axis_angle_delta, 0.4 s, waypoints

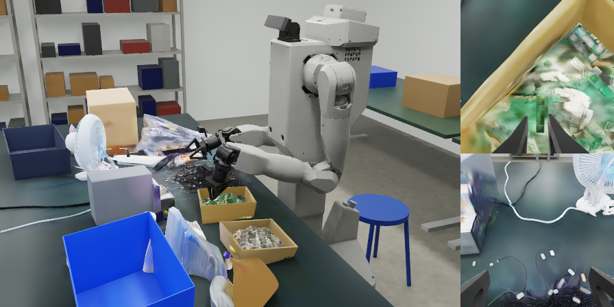R 456 -255 159, 95 -1 -31, -1 -100 1, 89. L 442 55 71, 20 -21 -96, -84 -54 -6, 18. Camera 966 1699 892, -32 -88 -34, -94 34 0

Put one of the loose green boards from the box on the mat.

right position: 0.1 0.1 0.2; gripper: 8.9
left position: -0.1 -0.2 -1.3; rotation: -0.83 0.54 -0.14 0.6; gripper: 1.9
